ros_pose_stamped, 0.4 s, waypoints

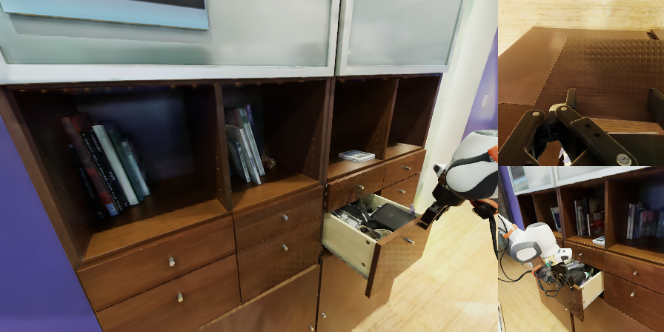R 415 -142 -154, 25 -6 -97, -16 98 -10, 72. Camera 55 626 309, 89 -29 -34, -33 -94 -6
pose: {position: {x: 0.4147, y: -0.1417, z: -0.1539}, orientation: {x: -0.084, y: 0.988, z: -0.042, w: 0.121}}
gripper: {position: 0.0723}

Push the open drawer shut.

pose: {position: {x: 0.5204, y: -0.1229, z: -0.1594}, orientation: {x: -0.086, y: 0.974, z: -0.044, w: 0.204}}
gripper: {position: 0.0722}
